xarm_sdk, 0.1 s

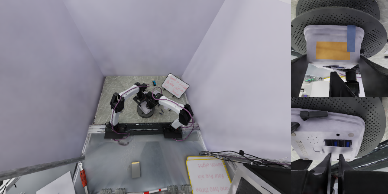R 198 -40 131, 17 14 -98, -75 -63 -22, 12. L 250 13 118, -15 -11 -98, 65 -76 -1, 85. Camera -160 12 972, 50 -3 -87, 1 -100 3
right.set_servo_cartesian([198.3, -39.8, 131.0, -167.2, -0.2, -50.1])
right.set_gripper_position(106)
left.set_servo_cartesian([250.3, 13.2, 118.3, -179.4, 10.8, 40.7])
left.set_gripper_position(749)

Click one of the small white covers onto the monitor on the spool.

right.set_servo_cartesian([199.0, -40.9, 138.6, -165.8, 0.0, -49.9])
right.set_gripper_position(101)
left.set_servo_cartesian([252.3, 25.9, 91.2, -175.2, 8.4, 41.7])
left.set_gripper_position(386)
